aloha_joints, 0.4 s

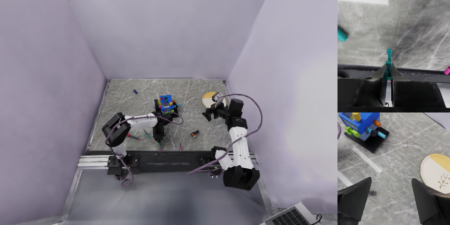R joints -11 48 46 -32 -43 -32, 265 -254 228, 73 55 -41, 64 -76 11, 81. L joints -55 99 61 -53 0 -59, 131 68 37, -1 1 -100, 8 -100 -1, 7. Camera -196 22 937, 53 -3 -85, -2 -100 2
[-0.960, 1.725, 1.069, -0.929, 0.001, -1.032, 0.08, -0.198, 0.845, 0.806, -0.564, -0.744, -0.555, 0.94]

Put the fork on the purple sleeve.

[-0.887, 1.684, 1.346, -1.148, 0.046, -1.016, 0.00, -0.113, 0.763, 0.756, -0.589, -0.745, -0.773, 0.53]
